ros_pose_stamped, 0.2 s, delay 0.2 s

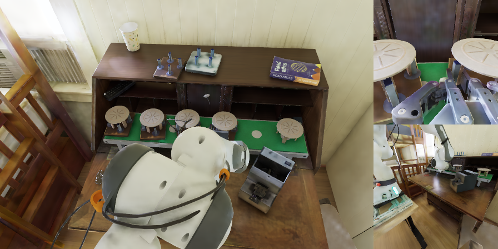R 629 -321 125, 94 -21 -28, -22 -97 -1, 17. Camera -18 -202 947, 64 -1 -77, -6 -100 -4
pose: {position: {x: 0.6287, y: -0.3210, z: 0.1255}, orientation: {x: 0.793, y: -0.094, z: 0.599, w: 0.061}}
gripper: {position: 0.0174}

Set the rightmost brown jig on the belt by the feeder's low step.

pose: {position: {x: 0.6307, y: -0.3150, z: 0.1519}, orientation: {x: 0.783, y: -0.085, z: 0.613, w: 0.065}}
gripper: {position: 0.0000}
